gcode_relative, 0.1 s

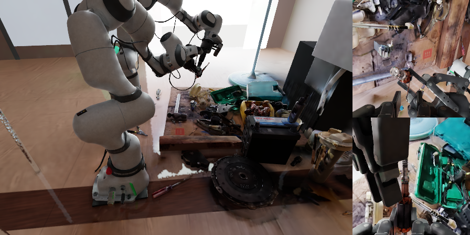R 428 222 230, 62 34 -70, 48 -88 0, 23. L 434 250 269, -46 -53 -71, -9 -77 64, 26. Camera 99 -827 642, 14 81 -56, 98 -17 0

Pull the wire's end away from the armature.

T1 G91 G1 X0.0 Y0.0 Z0.0 A0.0 B0.0 C0.0 S0.2
T2 G91 G1 X0.0 Y0.0 Z0.0 A0.0 B0.0 C0.0 S0.5
